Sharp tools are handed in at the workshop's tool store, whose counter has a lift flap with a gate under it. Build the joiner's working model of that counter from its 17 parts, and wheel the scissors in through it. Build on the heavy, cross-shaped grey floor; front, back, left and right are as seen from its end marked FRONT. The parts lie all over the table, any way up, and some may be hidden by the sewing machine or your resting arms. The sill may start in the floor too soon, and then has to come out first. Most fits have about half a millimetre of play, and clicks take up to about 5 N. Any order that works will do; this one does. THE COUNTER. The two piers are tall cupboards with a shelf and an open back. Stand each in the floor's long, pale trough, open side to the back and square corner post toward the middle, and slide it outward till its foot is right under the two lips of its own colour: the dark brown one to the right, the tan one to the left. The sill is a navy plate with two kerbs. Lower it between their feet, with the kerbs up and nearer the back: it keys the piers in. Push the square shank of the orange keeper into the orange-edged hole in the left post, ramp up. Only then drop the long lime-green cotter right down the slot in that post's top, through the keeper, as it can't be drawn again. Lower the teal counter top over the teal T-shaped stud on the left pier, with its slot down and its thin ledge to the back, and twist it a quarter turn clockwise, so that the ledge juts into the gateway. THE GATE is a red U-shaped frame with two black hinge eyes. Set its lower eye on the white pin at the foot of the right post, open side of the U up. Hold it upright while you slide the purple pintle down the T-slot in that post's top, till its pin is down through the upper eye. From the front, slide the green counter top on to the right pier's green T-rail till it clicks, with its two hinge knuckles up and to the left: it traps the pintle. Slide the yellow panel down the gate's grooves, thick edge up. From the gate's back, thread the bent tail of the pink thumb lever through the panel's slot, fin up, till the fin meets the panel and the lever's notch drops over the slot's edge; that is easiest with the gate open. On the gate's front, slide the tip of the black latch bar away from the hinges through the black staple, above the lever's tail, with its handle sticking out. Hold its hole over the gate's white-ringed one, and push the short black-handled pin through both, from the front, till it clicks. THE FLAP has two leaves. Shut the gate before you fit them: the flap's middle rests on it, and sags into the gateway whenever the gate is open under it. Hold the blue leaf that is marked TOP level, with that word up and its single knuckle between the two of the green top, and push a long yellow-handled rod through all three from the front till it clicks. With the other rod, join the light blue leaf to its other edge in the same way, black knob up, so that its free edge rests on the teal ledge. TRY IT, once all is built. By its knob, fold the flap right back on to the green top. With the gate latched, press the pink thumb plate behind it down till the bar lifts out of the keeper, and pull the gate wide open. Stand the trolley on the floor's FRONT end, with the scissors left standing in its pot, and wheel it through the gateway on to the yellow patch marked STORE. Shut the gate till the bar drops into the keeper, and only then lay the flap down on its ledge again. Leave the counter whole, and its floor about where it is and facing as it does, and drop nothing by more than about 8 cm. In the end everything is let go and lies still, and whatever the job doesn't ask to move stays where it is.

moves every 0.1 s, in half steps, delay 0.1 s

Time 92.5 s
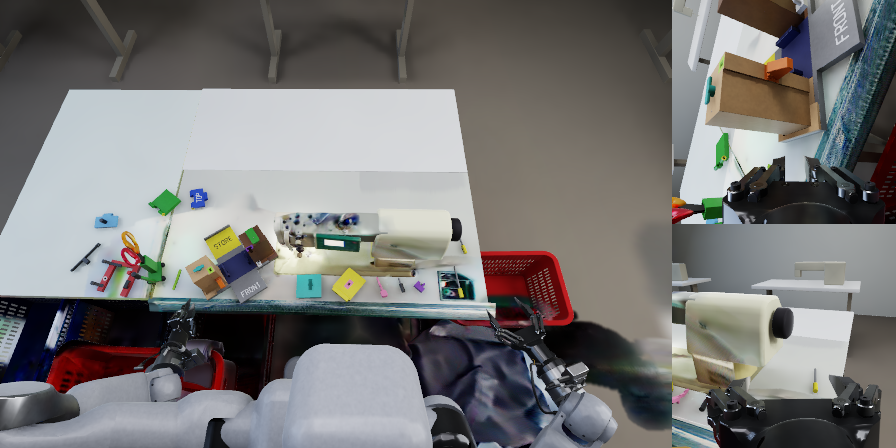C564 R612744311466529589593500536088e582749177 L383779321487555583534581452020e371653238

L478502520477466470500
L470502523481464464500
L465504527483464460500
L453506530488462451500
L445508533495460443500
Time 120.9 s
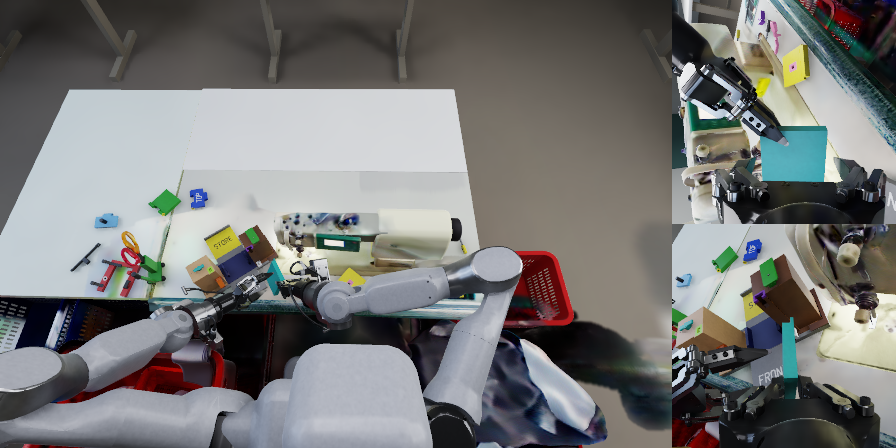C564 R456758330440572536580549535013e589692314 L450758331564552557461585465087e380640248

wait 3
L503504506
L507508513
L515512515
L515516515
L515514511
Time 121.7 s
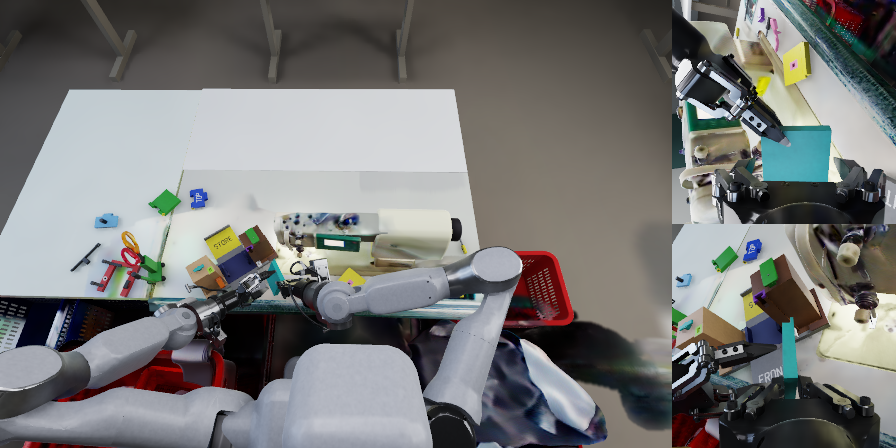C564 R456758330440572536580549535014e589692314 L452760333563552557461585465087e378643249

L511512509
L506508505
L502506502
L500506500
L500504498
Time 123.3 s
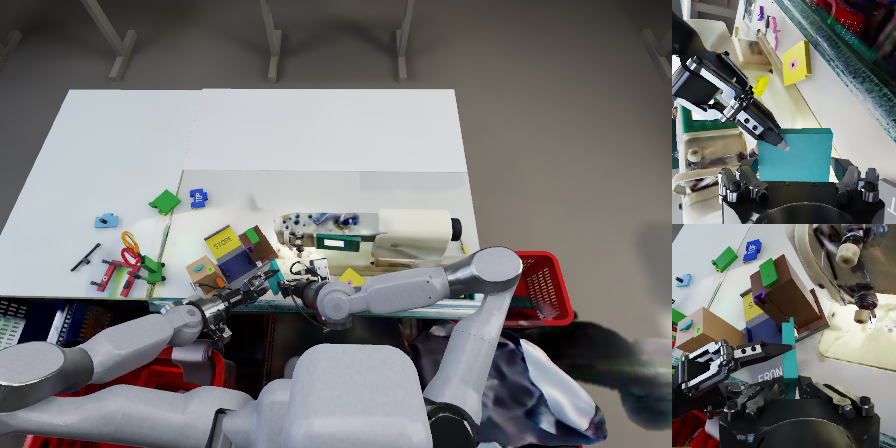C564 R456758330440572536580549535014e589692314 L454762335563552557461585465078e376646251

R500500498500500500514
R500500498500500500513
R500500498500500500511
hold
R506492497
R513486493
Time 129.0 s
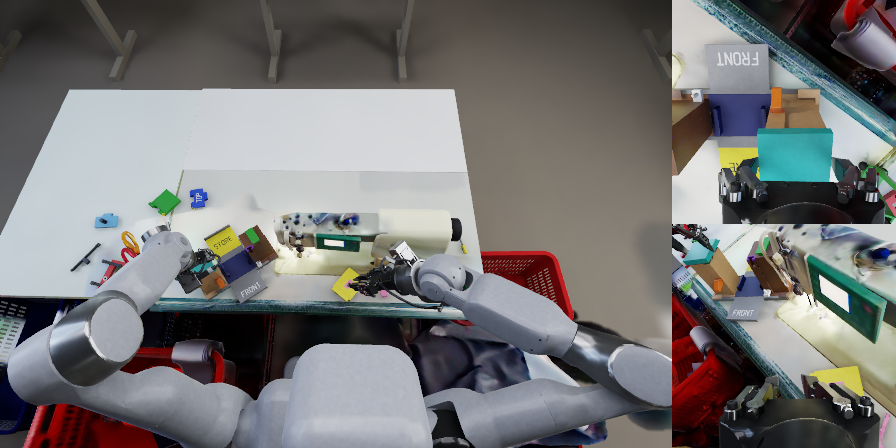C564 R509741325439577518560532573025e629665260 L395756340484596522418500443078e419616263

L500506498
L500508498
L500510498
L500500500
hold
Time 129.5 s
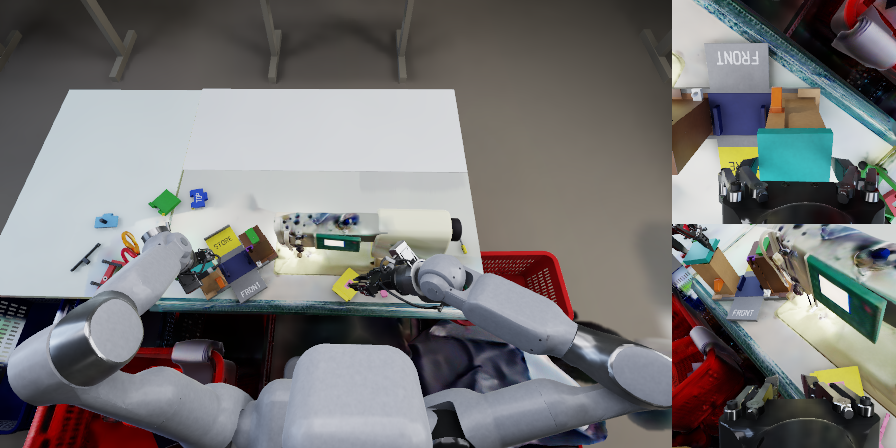C564 R509741325439577518560532573025e629665260 L395756340484596523418500443078e419616263

hold
hold
L498500502
L496498500
L496498502
L496498502
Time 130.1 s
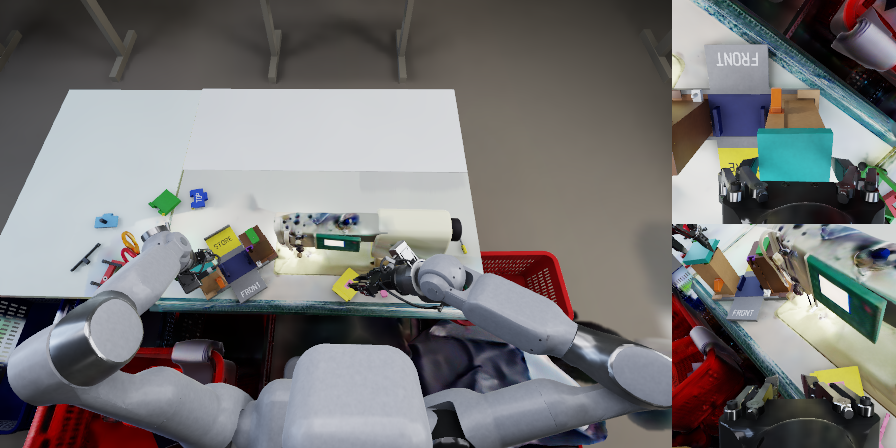C564 R509741325439577518560532573025e629665260 L395756340484596522418500443078e419616263

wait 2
L498502502
L498506502
L500508502
L500510500
L500512498
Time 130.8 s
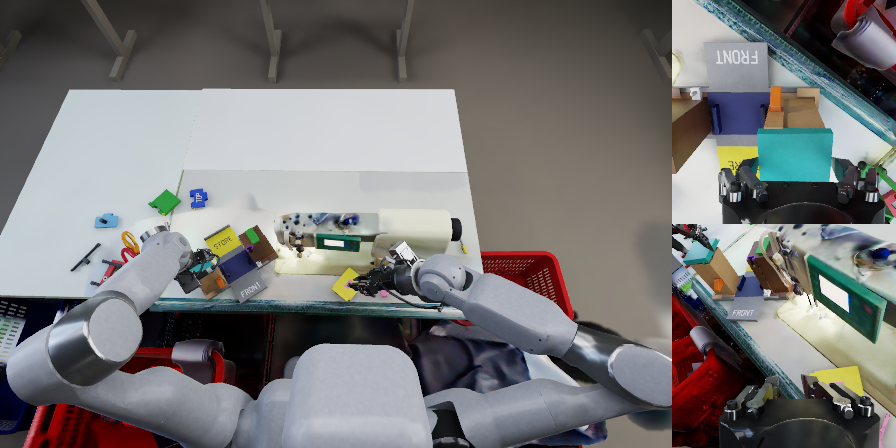C564 R509741325439577518560532573025e629665260 L394756340484596523418500442078e418616263

L500516496
L500500500
hold
hold
hold
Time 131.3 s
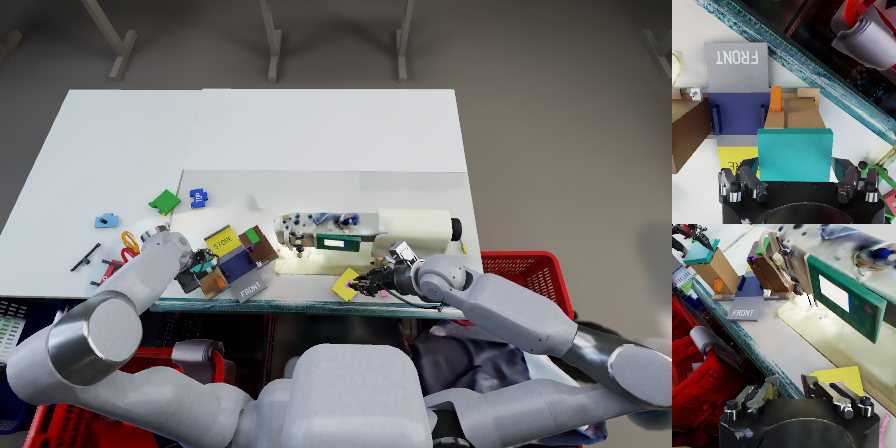C564 R509741325439577518560532573025e629665260 L395756340484596523418500443078e418616263

hold
L504502498
L506498499502500502490
L506498499
L506500499
L506498501
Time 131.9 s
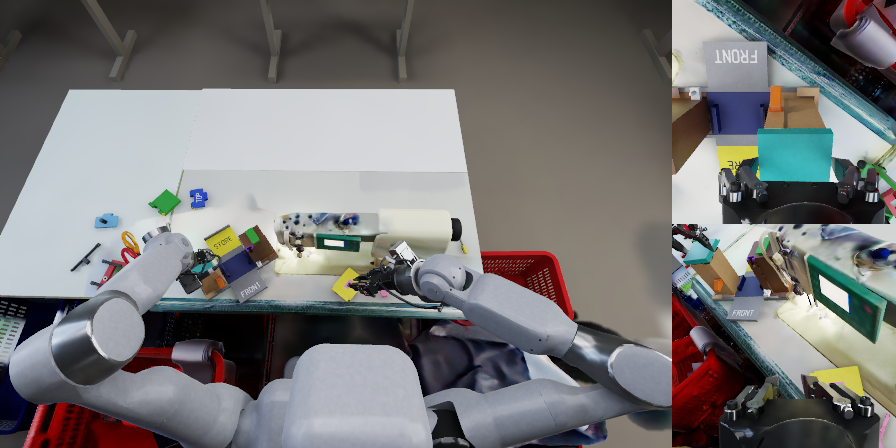C564 R509741325439577518560532573025e629665260 L395756340483596523418499442078e419616263

L506498499
L504498498
L504498500
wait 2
L502502500
L502506500
L502508500
L502510498
L502514498
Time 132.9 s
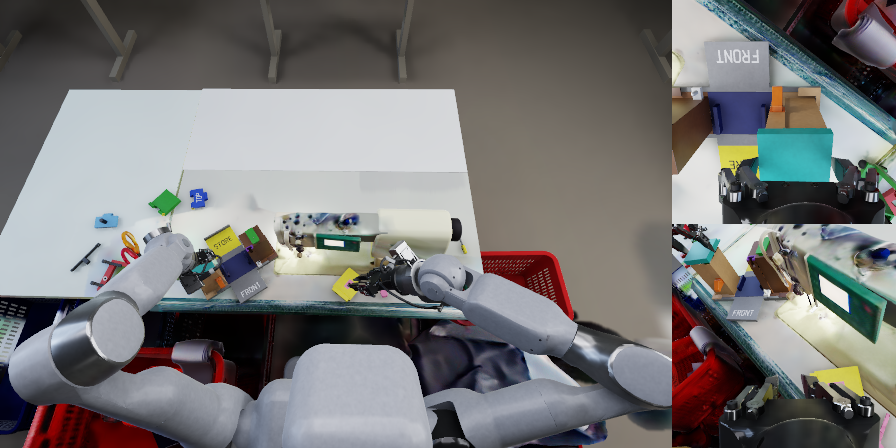C564 R509741325439577518560532573025e629665260 L395756340483596524418500442078e419616263

L502516496
L502512496
L502508498
L502508498
L502506498
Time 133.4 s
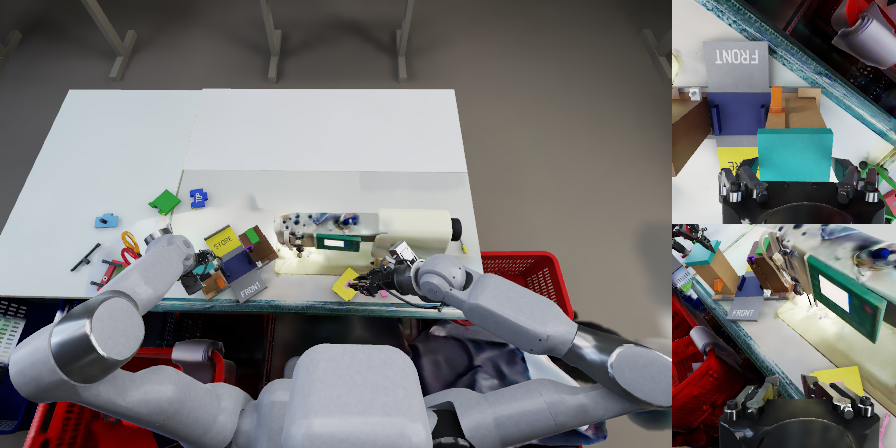C564 R509741325439577518560532573025e629665260 L395758340483596524418500442078e418616263

L502504498
L502504498
L502504498
hold
L500502500498520498490
L500502500498540498490
L500502498500544498490
L500502498500544498490
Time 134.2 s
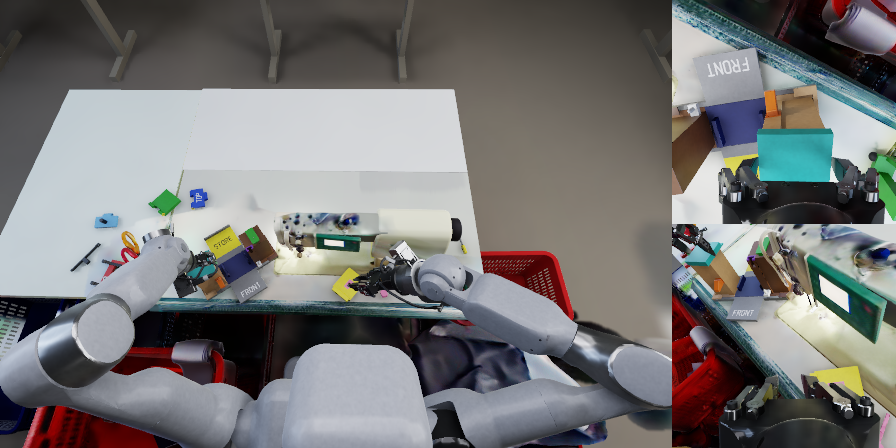C564 R509741325439577518560532573025e629665260 L395758341488596525408499460078e414617261

L500502498500544498490
L500502498500544498490
L500502498502544498490
L500502498502544498490e477510488
L500500498500544498490e486508497
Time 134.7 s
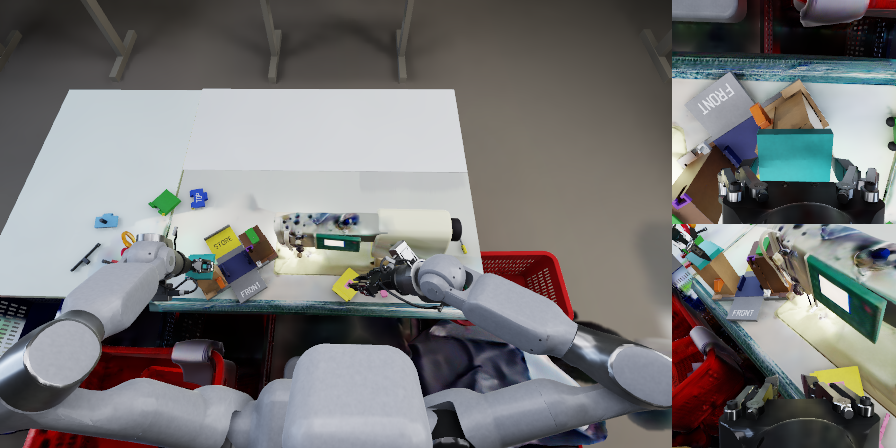C564 R509741325439577518560532573025e629665260 L396758340499596528400499502078e403621255

L500500498500546498490
L500502500500546498490
L500502500500544498490e486510503
L500500500502544498490e491508509
L498500500502546498490
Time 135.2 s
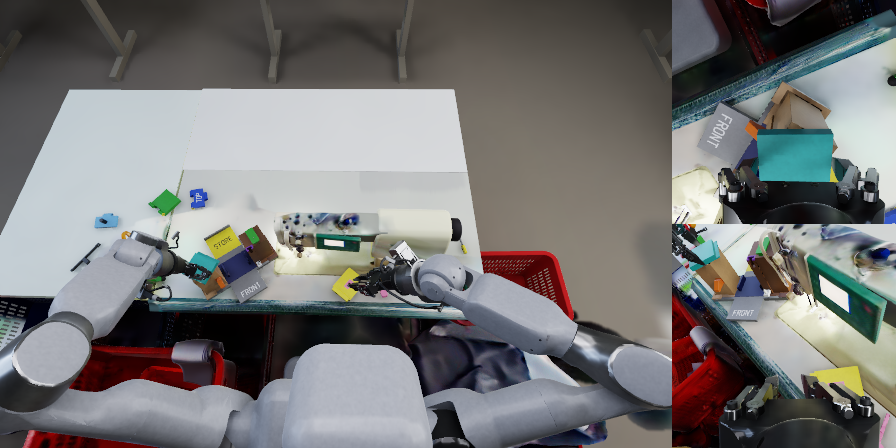C564 R509741325439577518560532573025e629665260 L396758339511596525410499544078e399624255

L498500500500546498490
L498500502500546500490
L498502502500546500490
L500500502500546500490
L500500502500526500490
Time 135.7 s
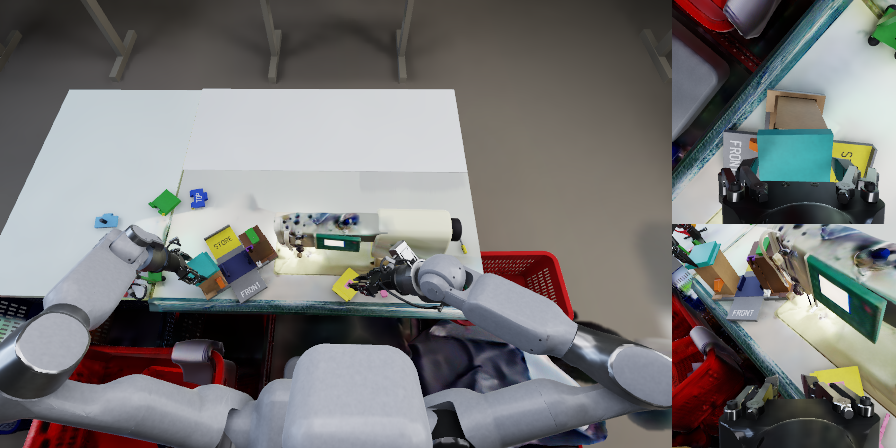C564 R509741325439577518560532573025e629665260 L396758339521596518437499578078e397627258

L500500504500506498490
hold
hold
hold
hold
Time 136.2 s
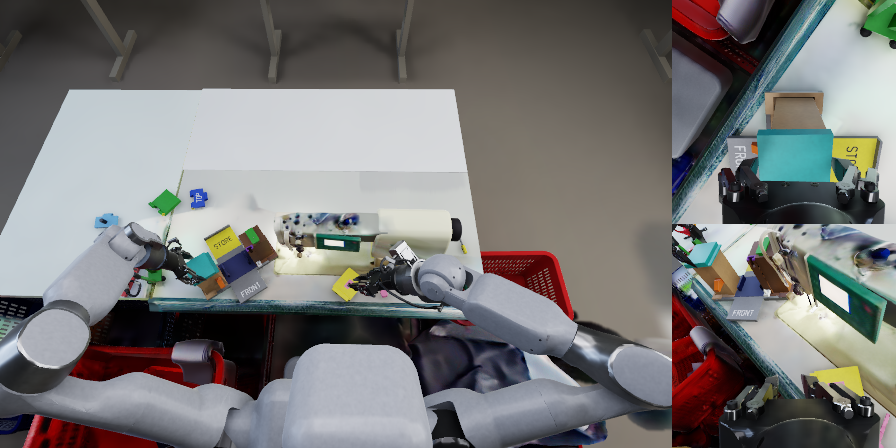C564 R509741325439577518560532573025e629665260 L396758339523596516443500582078e396628259

L500500502502500500514
L500500502500500500511
L500500502500500500509
L498498504
L498496504
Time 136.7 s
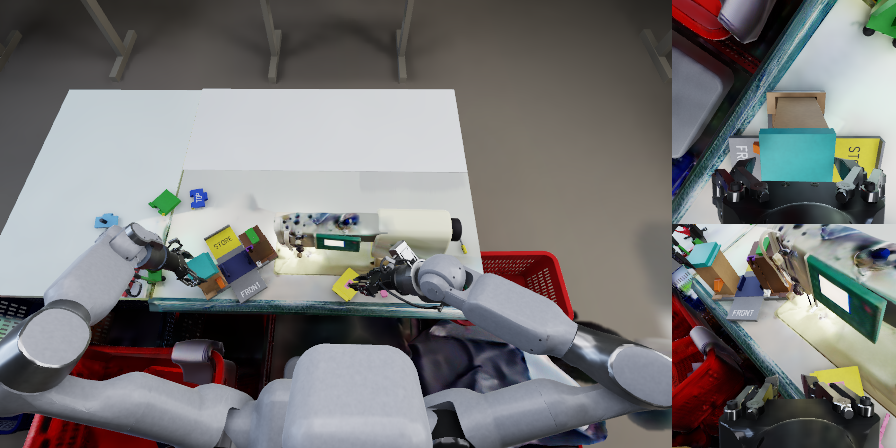C564 R509741325439577518560532573025e629665260 L396759338523596515443501582087e396628259

L498498504
hold
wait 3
L496482498
L493466493
L479430490502500500460
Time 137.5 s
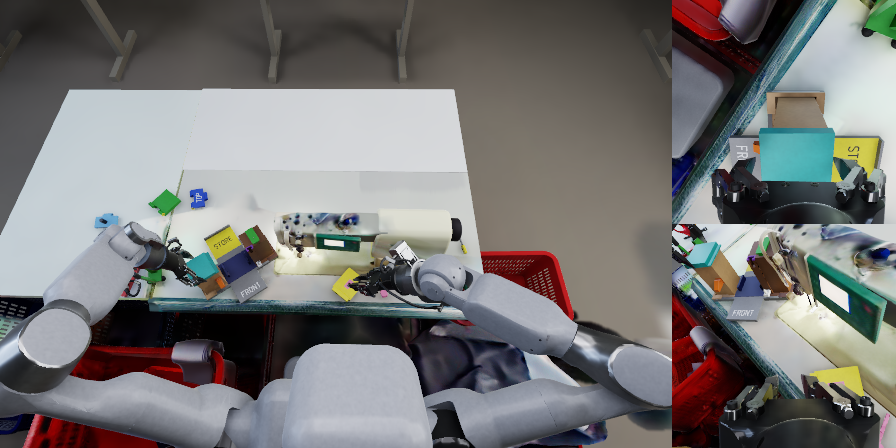C564 R509741325439577518560532573025e629665260 L396757338523596515443501582087e396627258

L467406485502500500460
L428426473512488499460
L395460460520478496472
L380496445525468492484
L382510447529464489493e468522413
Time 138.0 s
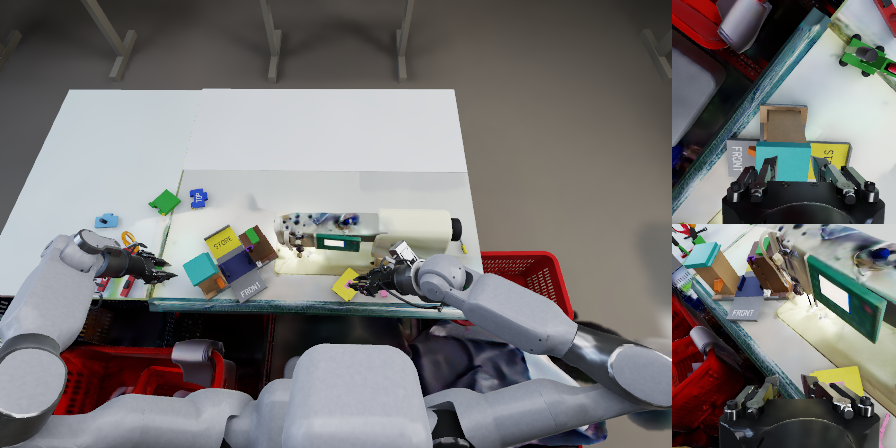C564 R509741325439577518560532573025e629665260 L380742332523594526435494576034e396625243

L386522448529466485500e463534424
L384532449529466485500
L385546460530466483500
L389558464530466481500
L394574472530468479500
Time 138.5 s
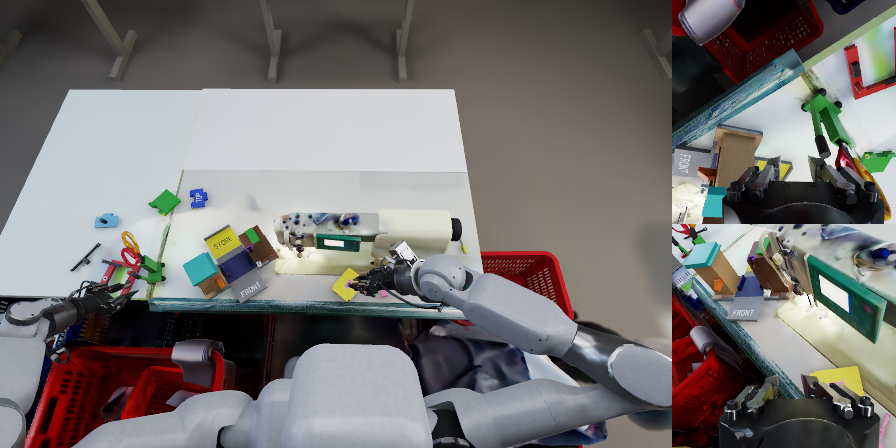C564 R509741325439577518560532573025e629665260 L351750322523579557415487551030e384636227

L399584479530470479500
L403592483528472476500
L405592485528472476500
L415596502524478480500
L428602520518484484500
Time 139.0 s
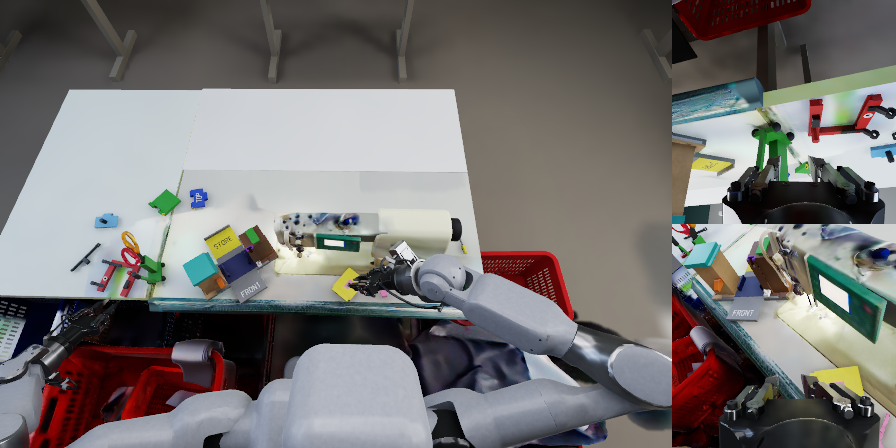C564 R509741325439577518560532573025e629665260 L327770319519555581403496525030e368662225

L462576543511494493500
L491550551
L501516538
L502502518
L500498504
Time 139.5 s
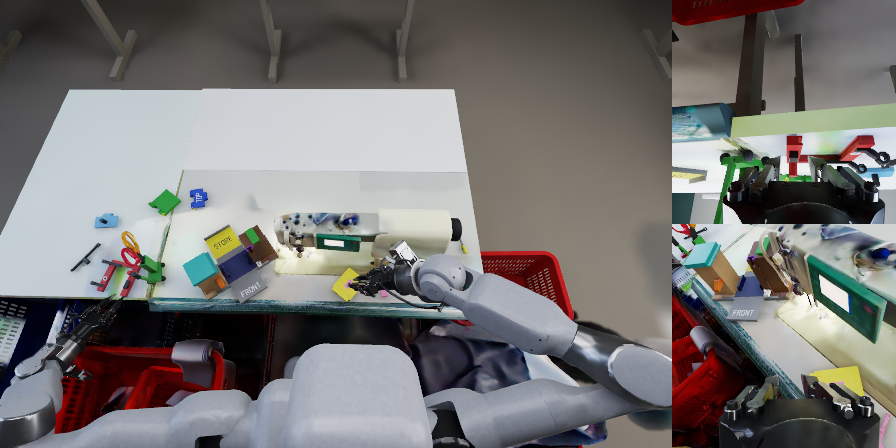C564 R509741325438577518560532573025e629665260 L321785327518549585402499521030e362681232

L502498504
L504498504
L504498504
L504498502
hold
hold
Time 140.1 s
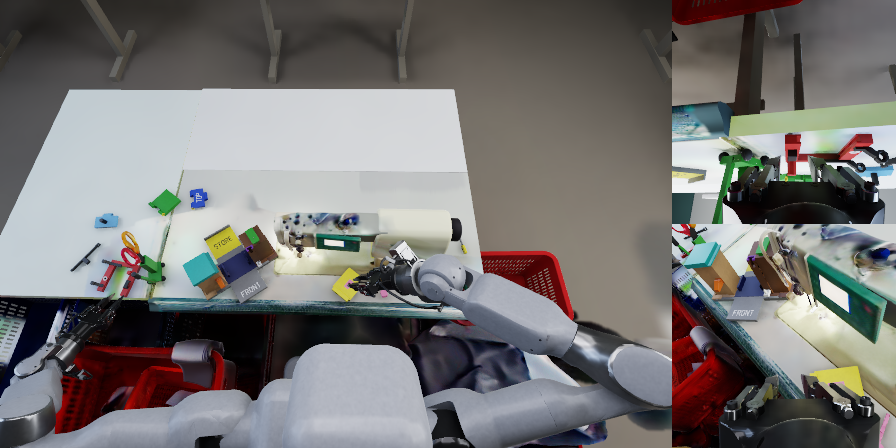C564 R509741325438577518560532573025e629665260 L321784327518549585402499521030e362681232

hold
hold
L503506512
L504514522
L509518531
L507518533500498498500
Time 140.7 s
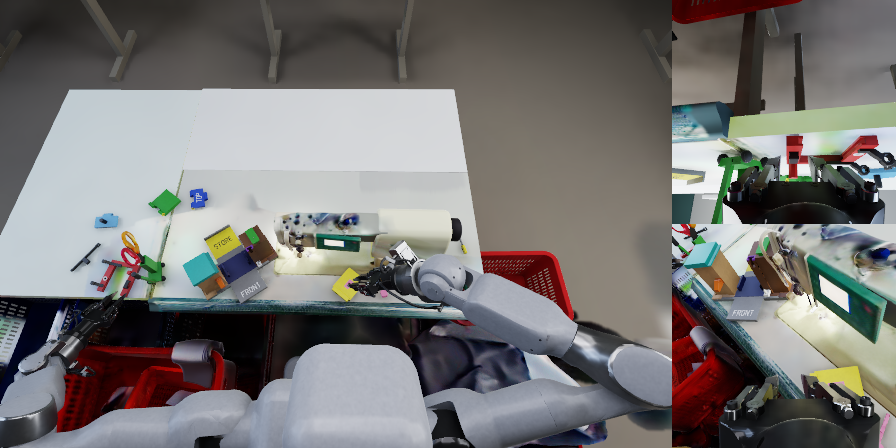C564 R509741325438577518560532573025e629665260 L322786330518549585402499521030e361683233

L505516533
L505518531
L504514524
L502510520
L499504510
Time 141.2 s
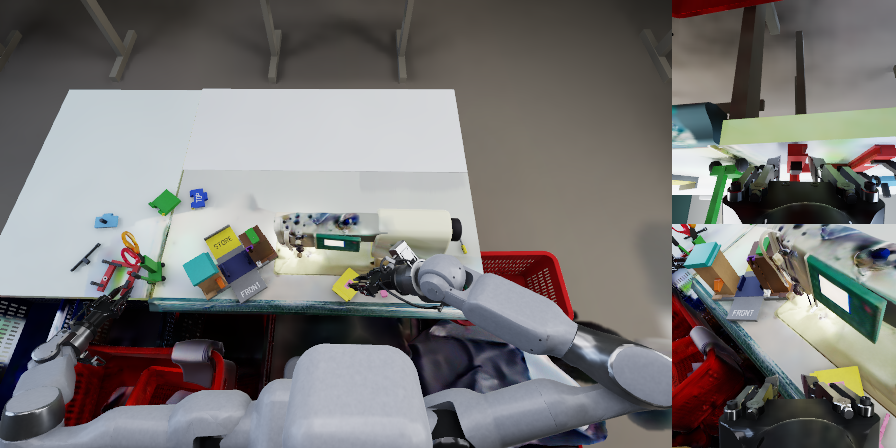C564 R509741325438577518560532573025e629665260 L324790337518549585402500520030e361687235

L500502504
hold
hold
L498500500500500500470
L498500500500500500470
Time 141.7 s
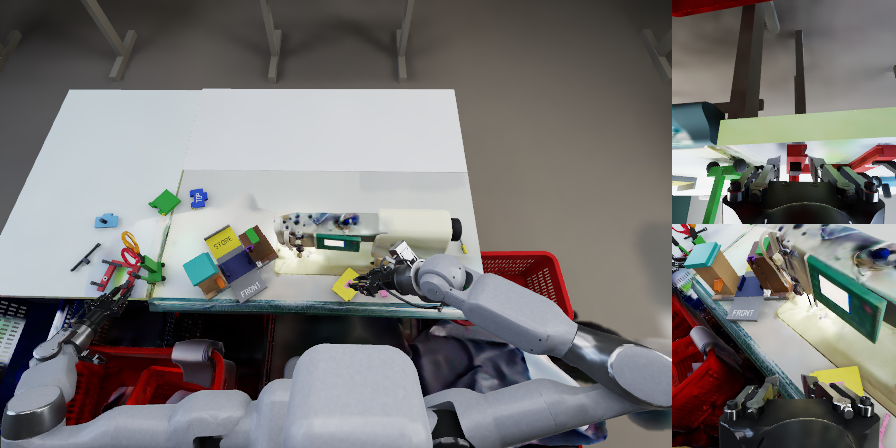C564 R509741325438577518560532573025e629665260 L323791338517549585402500520025e361688236

L500500500500500500481
L500500500500502500481
L500500500500502500481
hold
hold
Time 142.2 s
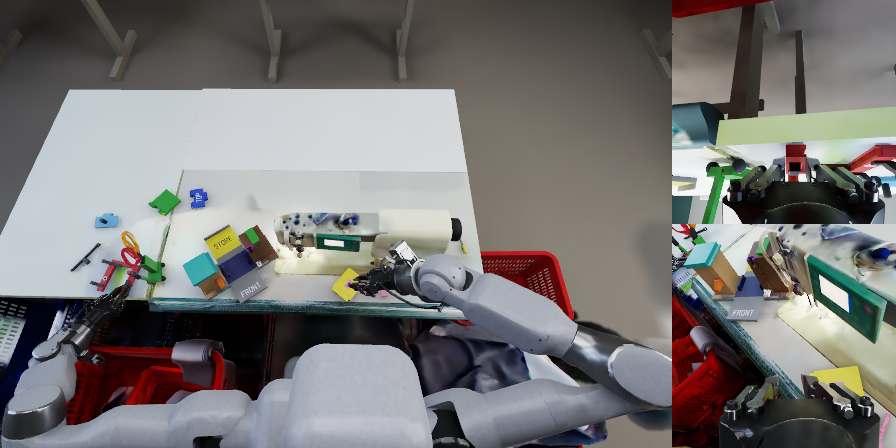C564 R509741325438577518560532573025e629665260 L323791338518549585402500520019e361688236

hold
L500482500
L500464500
L500420502
L502390502
L500368504
